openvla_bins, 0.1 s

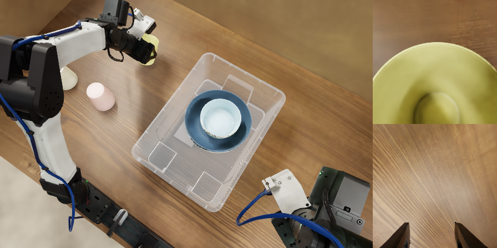R 235 199 511, 25 20 95, 86 -49 -12, 40. L -139 -254 819, 38 -10 92, 79 56 -27, 71. Camera 755, -2 -32 -95

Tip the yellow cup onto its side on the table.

128 128 128 128 128 128 108 125 146 122 108 114 125 80
